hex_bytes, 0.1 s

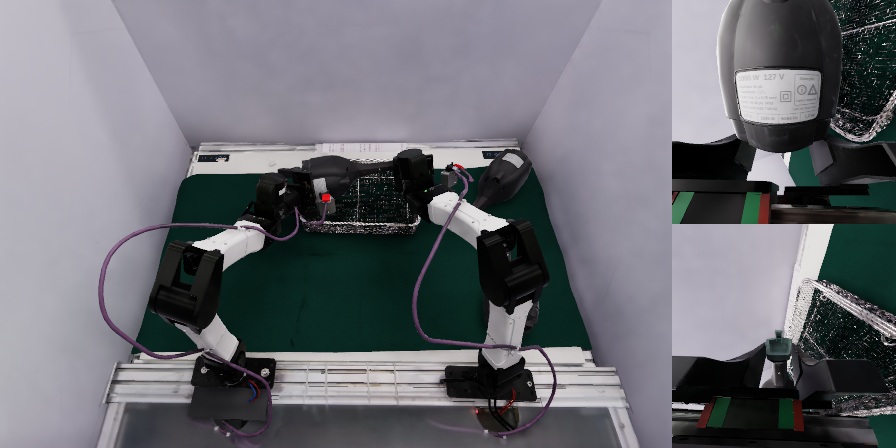R 146 795 696, 12 46 88, 12 87 -48, 39. L -131 802 650, 46 38 80, 9 88 -47, 73. Camera 964, -3 84 54, 100 4 0

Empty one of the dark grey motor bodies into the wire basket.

7C17A482B8CF82385FFFF7B879282788C83489EA0B
